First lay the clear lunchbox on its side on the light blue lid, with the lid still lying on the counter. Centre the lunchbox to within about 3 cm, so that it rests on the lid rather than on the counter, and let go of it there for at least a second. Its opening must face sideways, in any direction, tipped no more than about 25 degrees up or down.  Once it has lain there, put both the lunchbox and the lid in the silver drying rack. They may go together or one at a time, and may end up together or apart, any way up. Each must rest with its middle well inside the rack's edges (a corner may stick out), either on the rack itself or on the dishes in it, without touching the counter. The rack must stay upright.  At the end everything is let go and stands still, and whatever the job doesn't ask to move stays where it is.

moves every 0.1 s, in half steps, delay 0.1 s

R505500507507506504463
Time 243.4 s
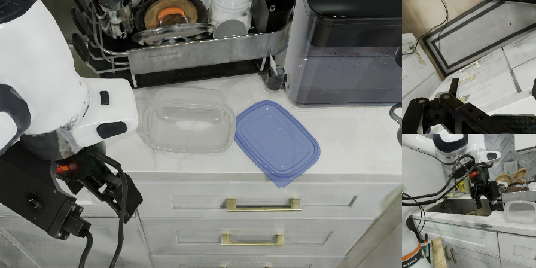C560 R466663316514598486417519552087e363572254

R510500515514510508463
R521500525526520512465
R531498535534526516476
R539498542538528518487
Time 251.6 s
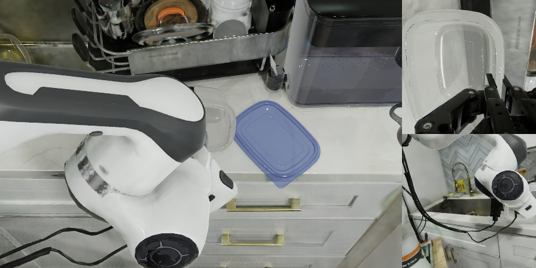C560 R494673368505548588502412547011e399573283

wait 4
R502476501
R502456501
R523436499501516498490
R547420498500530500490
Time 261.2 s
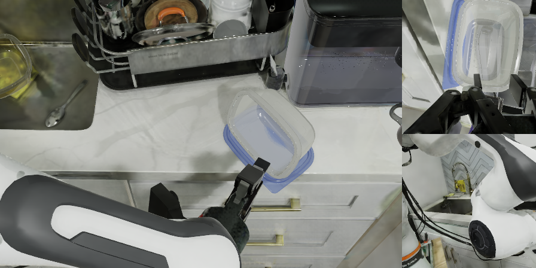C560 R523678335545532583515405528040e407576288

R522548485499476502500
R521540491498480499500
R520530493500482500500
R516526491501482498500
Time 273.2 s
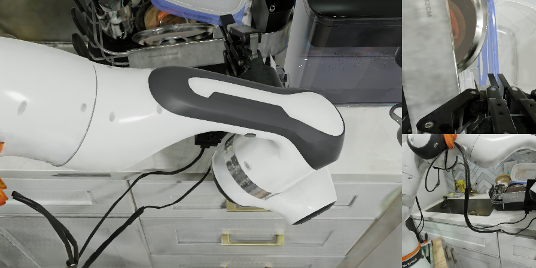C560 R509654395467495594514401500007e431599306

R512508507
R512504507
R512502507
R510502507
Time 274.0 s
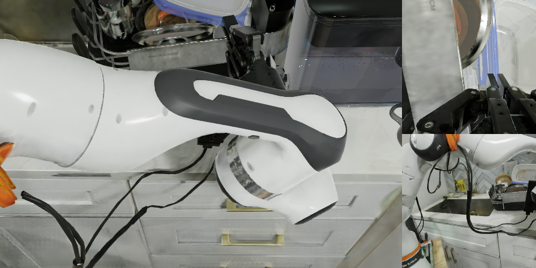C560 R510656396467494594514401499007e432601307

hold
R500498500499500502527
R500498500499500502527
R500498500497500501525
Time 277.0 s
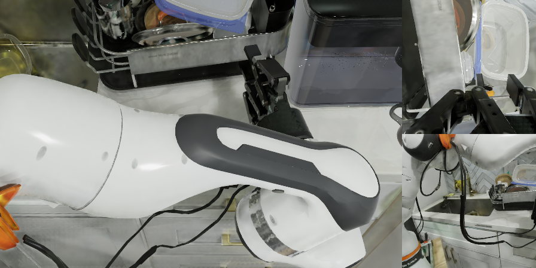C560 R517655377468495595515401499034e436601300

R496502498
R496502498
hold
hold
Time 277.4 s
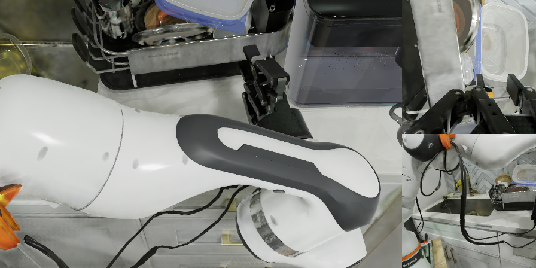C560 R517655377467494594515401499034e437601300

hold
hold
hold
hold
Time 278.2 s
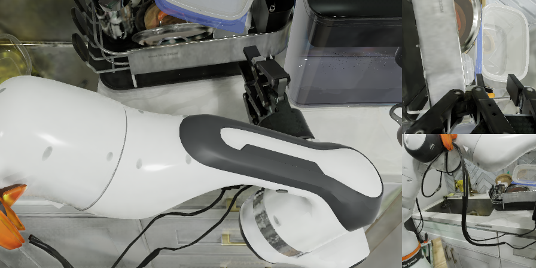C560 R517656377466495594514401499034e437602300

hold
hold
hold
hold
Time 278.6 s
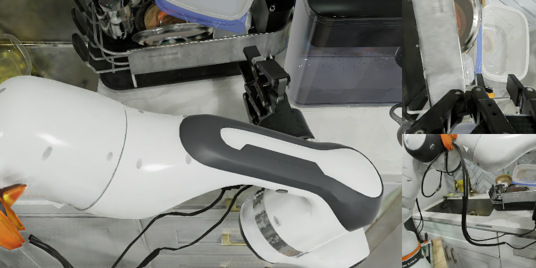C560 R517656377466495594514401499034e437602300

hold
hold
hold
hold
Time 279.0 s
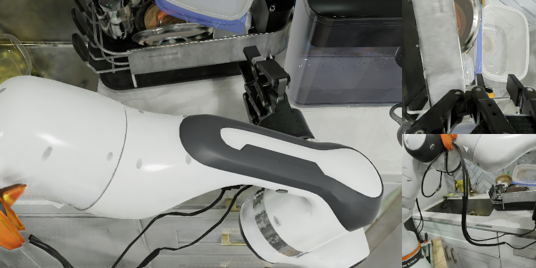C560 R517656377466495594514401499034e437602300

done
